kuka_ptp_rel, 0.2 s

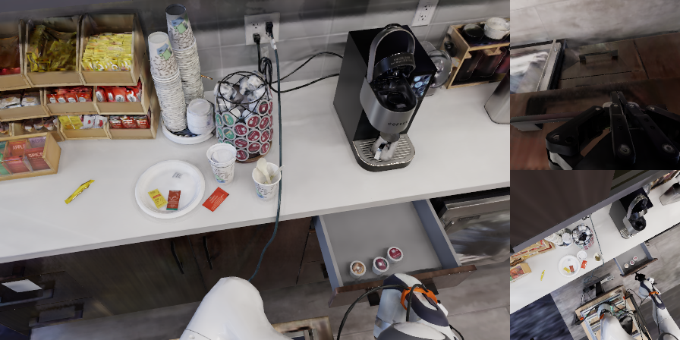R joints -124 60 36 -124 9 175 -105, 140 -511 -125, 51 -5 -86, 11 99 1, 0. Camera -147 -64 1078, 58 -6 -81, -12 -99 -1

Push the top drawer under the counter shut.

PTP_REL {A1 3.34, A2 0.58, A3 0.15, A4 0.54, A5 -0.06, A6 1.71, A7 2.74}
